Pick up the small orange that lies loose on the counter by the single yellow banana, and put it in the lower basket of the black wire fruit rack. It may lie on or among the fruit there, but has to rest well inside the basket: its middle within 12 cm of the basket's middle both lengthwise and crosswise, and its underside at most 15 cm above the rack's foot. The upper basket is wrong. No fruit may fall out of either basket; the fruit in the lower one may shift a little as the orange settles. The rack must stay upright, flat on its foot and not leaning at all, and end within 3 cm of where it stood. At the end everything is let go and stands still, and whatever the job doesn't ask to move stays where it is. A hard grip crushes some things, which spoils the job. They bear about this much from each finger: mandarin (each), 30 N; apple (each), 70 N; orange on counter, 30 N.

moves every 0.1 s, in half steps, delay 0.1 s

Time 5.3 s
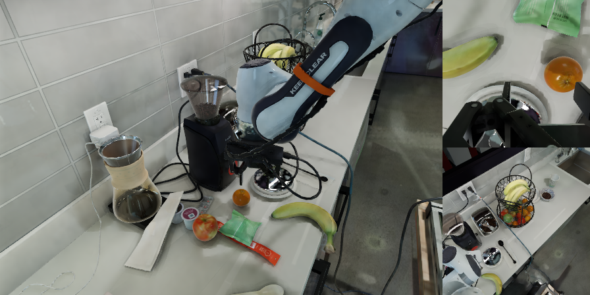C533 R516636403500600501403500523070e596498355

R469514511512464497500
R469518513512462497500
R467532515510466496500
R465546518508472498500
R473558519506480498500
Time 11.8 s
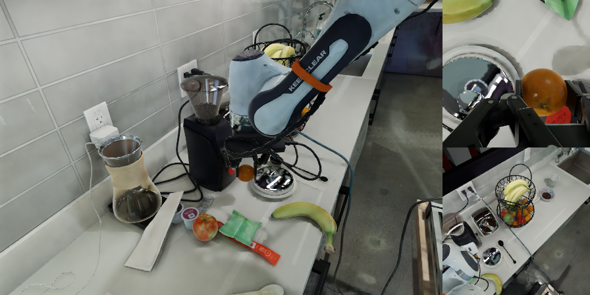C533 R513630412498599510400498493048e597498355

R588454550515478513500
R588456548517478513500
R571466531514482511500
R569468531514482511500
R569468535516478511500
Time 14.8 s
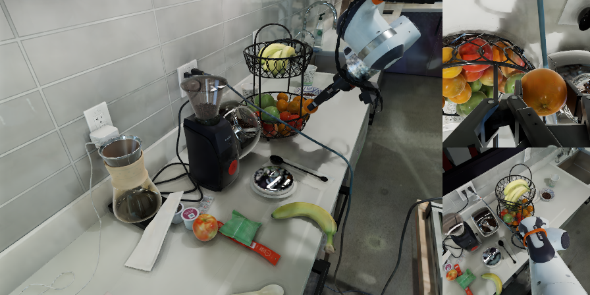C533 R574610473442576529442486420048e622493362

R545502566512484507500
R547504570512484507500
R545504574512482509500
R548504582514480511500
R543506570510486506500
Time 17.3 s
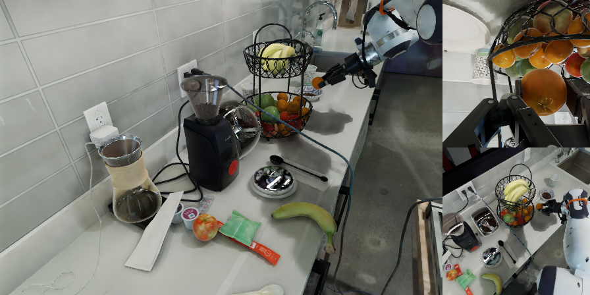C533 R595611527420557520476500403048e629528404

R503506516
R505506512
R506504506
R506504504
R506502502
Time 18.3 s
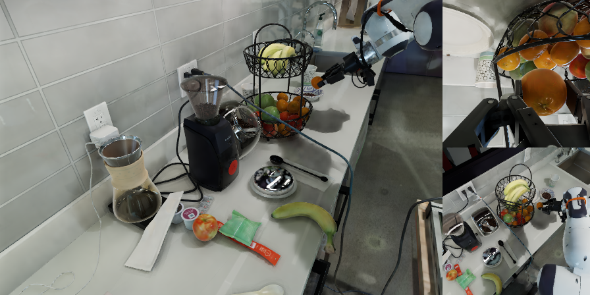C533 R596611530421558519476498403048e630531406

hold
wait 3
R484504503
R468508507
R445516514
R429524521
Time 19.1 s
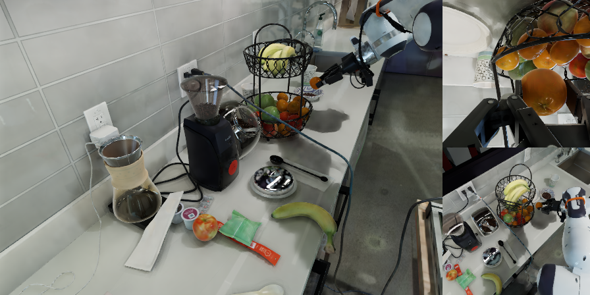C533 R593612529420558518476498403048e629532406

R417534526
R410540532
R414544534504504496500
R424542535504504496500
R443536531504504498500
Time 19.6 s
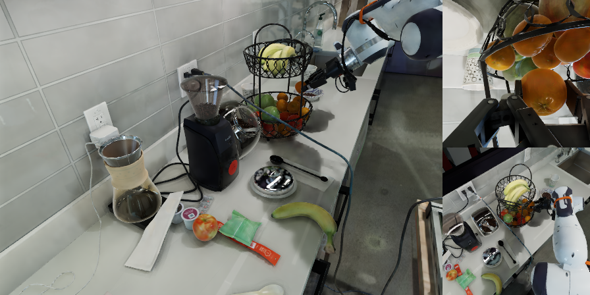C533 R578617532420558516478497402048e625538408

R457534530504504498500
R467530527504506498500
R471528525504506498500
R473524523504506498500
R477518521504506498500
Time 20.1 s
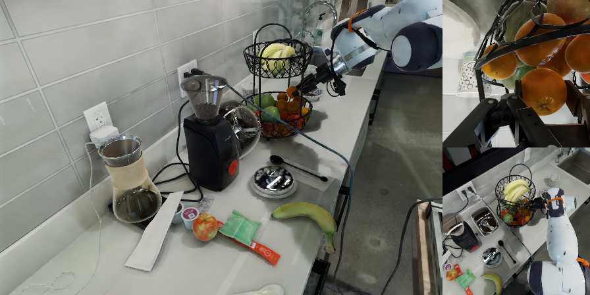C533 R571622534420558516478497402048e623544410

R479518519504506498500
R481518519504506498500
R481520517504506498500
R481522517502506498500
R485518515502506498500
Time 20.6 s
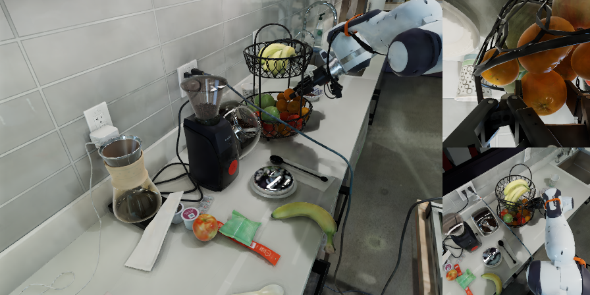C533 R569625535420558516478497402048e622547411

R487512515504506498500
R489508514504506498500
R491504514504504498500
R491504514504504500500
R491504512
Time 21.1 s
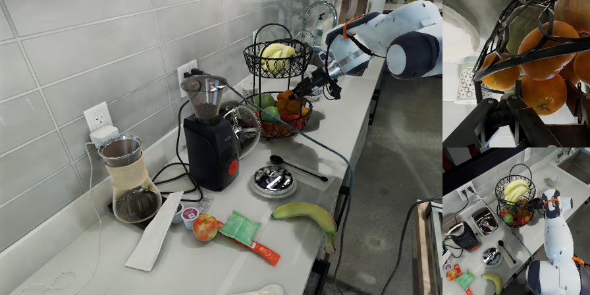C533 R568626535420558516478497402048e621549411

R492504510
R494504506
R496502504
hold
hold
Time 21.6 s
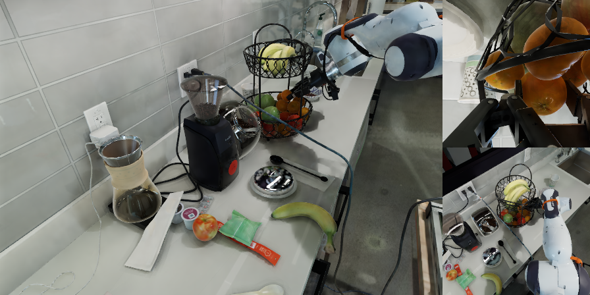C533 R567627537420558519476498403048e621549411

hold
hold
R502500498500500498514
R502500498500500498514
R500500498500500500511
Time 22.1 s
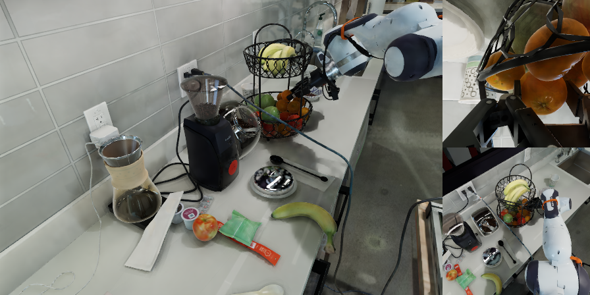C533 R567627537421558519476498403055e620549411

hold
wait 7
R510490496
R518482493
R537468488
R551454482
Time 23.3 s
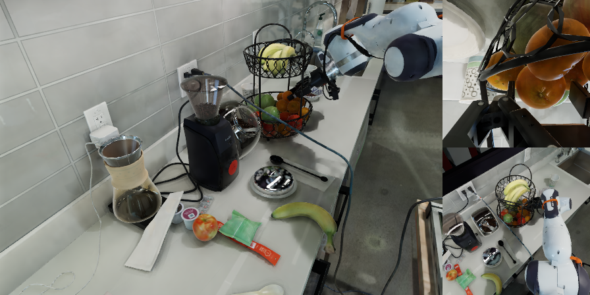C533 R568626537421558519475499403062e621548411

R573440471
R588430462
R594432452
R592436448496494502500
R582446448496494500500
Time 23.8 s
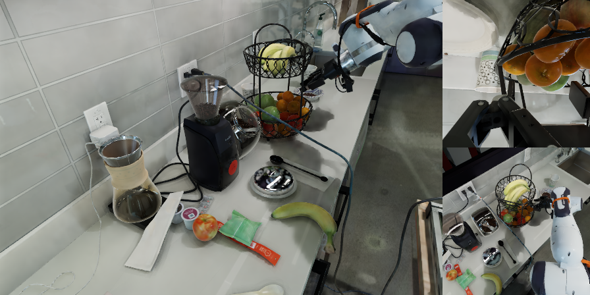C533 R582617537421558522473500404062e625541409

R572456447496494500500
R560466449496494498500
R550472452496494498500
R540476456494494498500
R526482461494494500500
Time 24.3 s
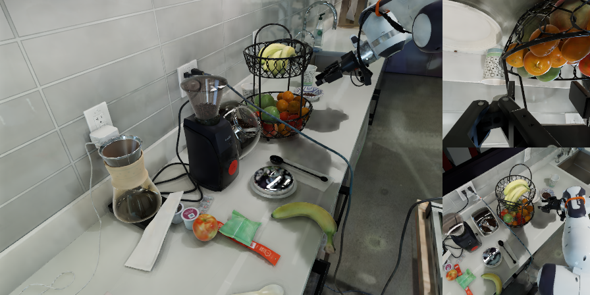C533 R595610533421557522473501404062e630532406

R522484465496494500526
R519488467496494500526
R521488467496492498523
R521486467496492498514
R521486469496494500500
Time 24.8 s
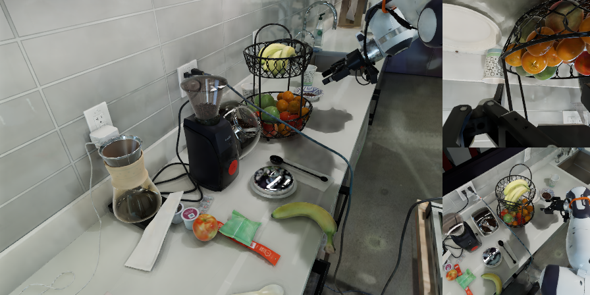C533 R599608531421558522473500404085e632530405

R521486469496494500500
R519486469496494500500
R513488471496494500500
R507490472496494498500
R503494474496494498500
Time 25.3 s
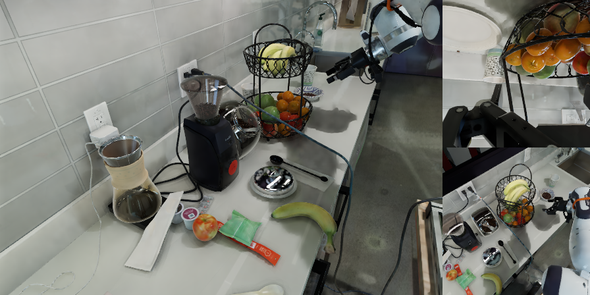C533 R602607530421557522473500404087e633529404

R501494474496494498500
R501496476496494498500
R501496476496494498500
R501494480496494500500
R501494486
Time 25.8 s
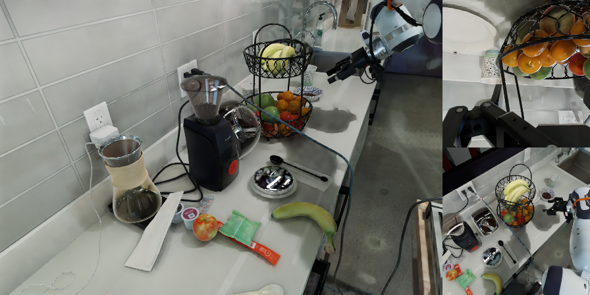C533 R603607528421558520475500403087e633528404

R502496492
hold
hold
hold
R496500504
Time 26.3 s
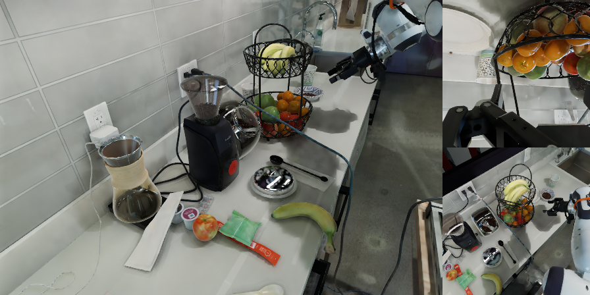C533 R603606527421558518477499403087e634527403

R498500504
hold
hold
hold
hold
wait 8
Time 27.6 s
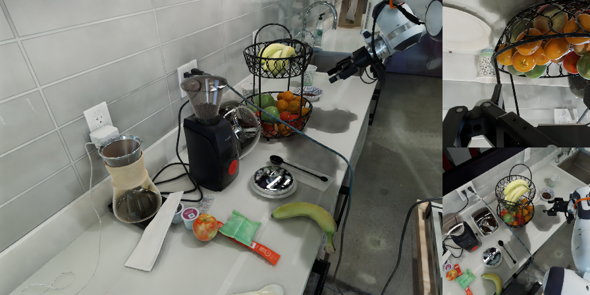C533 R603606527421558518476499403087e634527404

hold
R500504502
R500504502
hold
hold
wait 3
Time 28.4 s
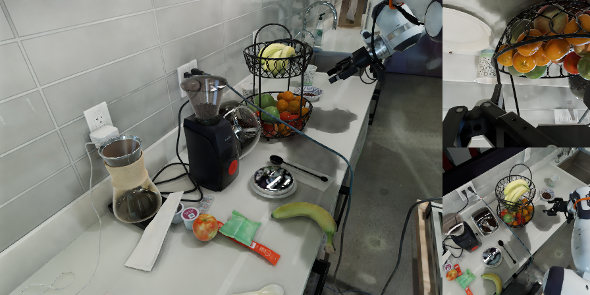C533 R603606527421558518477498403087e634528404

hold
hold
hold
hold
hold
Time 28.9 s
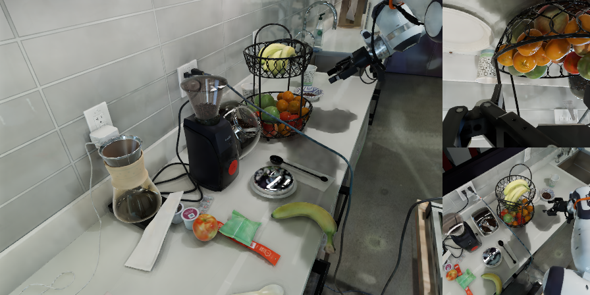C533 R603606527421558518477499403087e634528404

done
